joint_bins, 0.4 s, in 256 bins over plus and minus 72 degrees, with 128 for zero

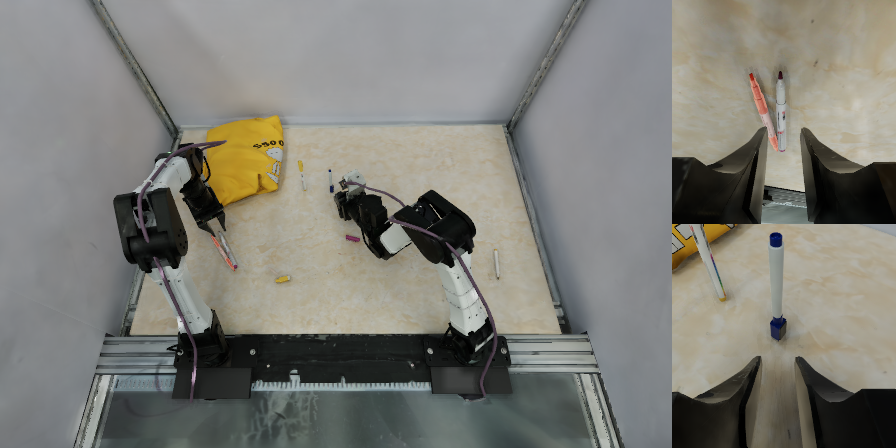R joints 36 126 51 65 5 -1, 438 -4 44, 84 51 -18, 52 -85 2, 27. L joints 9 114 84 -62 0 -21, 330 345 55, -3 -1 -100, 50 -87 -1, 24. Camera -164 -20 961, 48 3 -87, 0 -100 -3

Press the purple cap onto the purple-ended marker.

128 104 139 60 120 116 78 128 128 128 128 128 128 68
